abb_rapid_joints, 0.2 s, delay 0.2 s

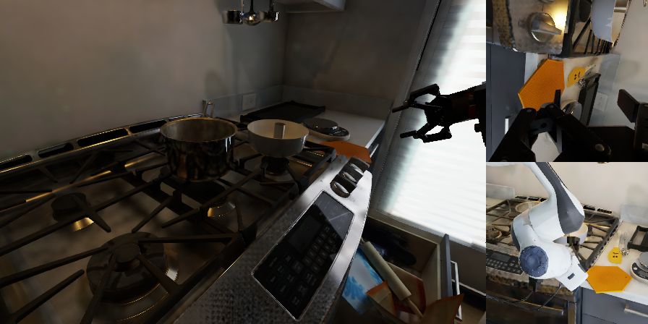R joints -2 22 -51 -136 96 107 -64, 461 -293 151, 79 36 -50, 40 32 86, 73. Camera 158 402 324, 75 -49 -45, -52 -85 4
MoveAbsJ [-2.1,22.2,-51.3,-136.1,95.5,107.0,-63.6], vmax, fine, tool0;
g_MoveTo 73.4;

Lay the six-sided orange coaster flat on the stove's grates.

MoveAbsJ [-20.4,49.1,-38.2,-119.5,110.7,90.9,-63.4], vmax, fine, tool0;
g_MoveTo 73.5;
